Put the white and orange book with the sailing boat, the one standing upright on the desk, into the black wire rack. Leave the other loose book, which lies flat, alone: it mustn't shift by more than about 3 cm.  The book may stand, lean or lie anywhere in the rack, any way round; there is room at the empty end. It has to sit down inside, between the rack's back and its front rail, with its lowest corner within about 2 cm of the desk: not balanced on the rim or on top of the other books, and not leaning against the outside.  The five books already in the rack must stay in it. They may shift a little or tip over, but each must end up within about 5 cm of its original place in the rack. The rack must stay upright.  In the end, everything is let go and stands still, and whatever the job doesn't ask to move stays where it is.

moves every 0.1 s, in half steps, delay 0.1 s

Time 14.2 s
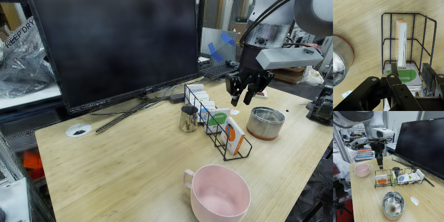C532 R557561363499600509403501477039e637437291

R509498496
R508504500
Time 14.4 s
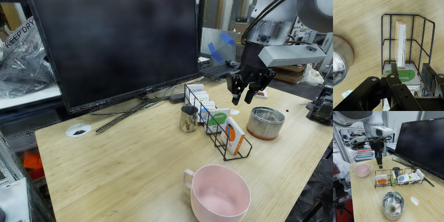C532 R557560362498600508403501477039e638437290

R504504501
R500504502
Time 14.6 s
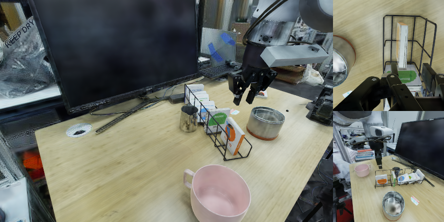C532 R558560362499600508403501477039e638436290

R498502501
R496502501
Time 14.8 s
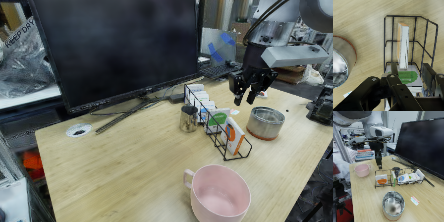C532 R558560362499600508403501477039e638436290

R495502503
R497500503
R497500503
R497500503
R497502503
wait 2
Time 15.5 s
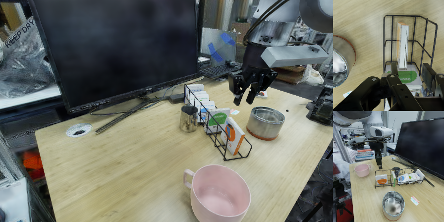C532 R558560362499600509403501477039e638436290

hold
hold
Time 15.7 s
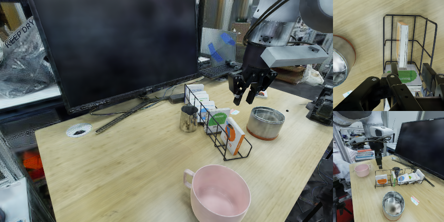C532 R558560362498600509403500477039e638436290

hold
hold
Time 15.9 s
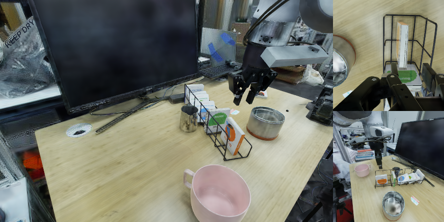C532 R558560362498600509403500477039e638436290

hold
hold
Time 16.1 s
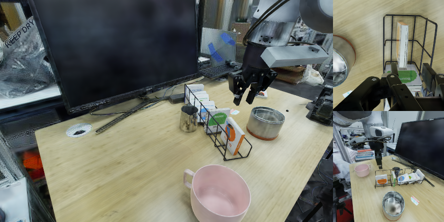C532 R558560362498600509403500477039e638436290

hold
hold
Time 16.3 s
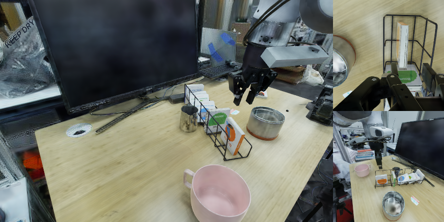C532 R558560362498600509403500477039e638436290

hold
hold
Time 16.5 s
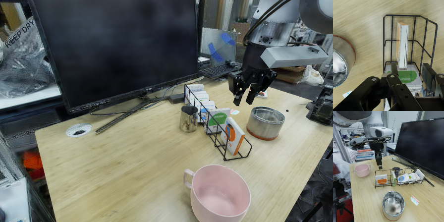C532 R558560362498600509403500477039e638437290

hold
hold
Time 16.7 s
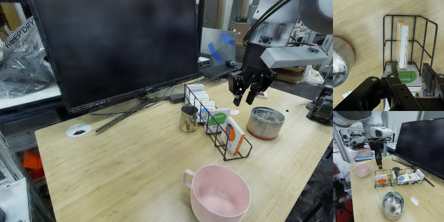C532 R558561362498600509403500477039e638437290

done
